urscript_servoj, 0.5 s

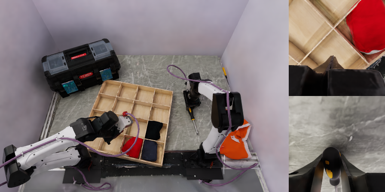R joints 5 103 63 -41 0 -1, 307 -280 16, 16 2 -99, 10 -99 0, 27. L joints -58 48 39 -49 0 1, 103 142 104, 27 -44 -86, -85 -52 0, 0. Camera -178 11 956, 52 -2 -86, -1 -100 1
servoj([0.0845, 1.7908, 1.0915, -0.7176, -0.0018, -0.0163]) # right
rq_move(177) # right
servoj([-1.0087, 0.8464, 0.6755, -0.8606, -0.0008, 0.0134]) # left
rq_move(255) # left

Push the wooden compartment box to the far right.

servoj([0.0778, 1.6893, 1.3981, -1.1229, -0.0050, -0.0190]) # right
rq_move(255) # right
